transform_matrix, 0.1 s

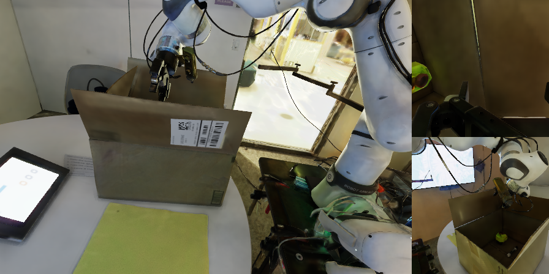R 652 -60 377, 0 75 -66, 5 66 75, 87. Camera 467 527 628, 1 -86 -52, -98 -10 15
matrix: -0.999 0.053 0.002 0.652 0.037 0.660 0.750 -0.060 0.039 0.749 -0.661 0.377; gripper: 0.087

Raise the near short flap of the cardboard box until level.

matrix: -0.992 -0.029 -0.119 0.611 -0.108 0.660 0.744 -0.058 0.057 0.751 -0.658 0.362
